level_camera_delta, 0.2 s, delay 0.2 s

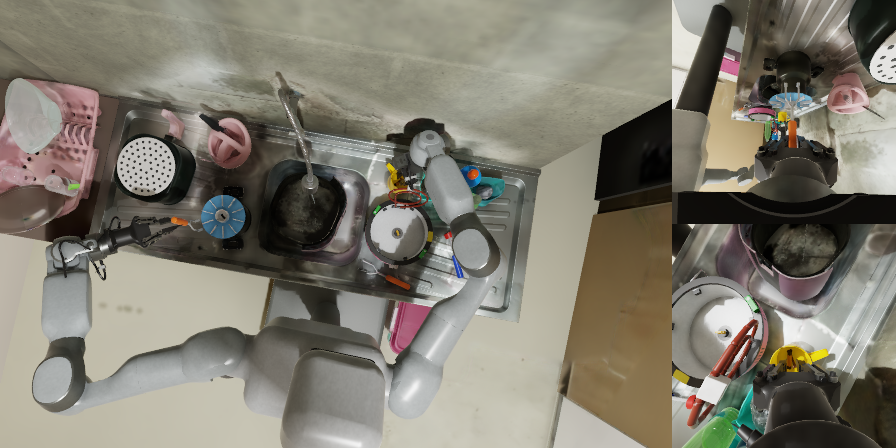R 216 1447 274, -10 99 -12, -32 8 94, 22. L -458 1217 108, 87 39 30, -33 1 94, 18. Camera 1490, 0 100 9, 100 0 0

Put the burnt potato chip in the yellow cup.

R507451506501501501499 L500500500500500500486
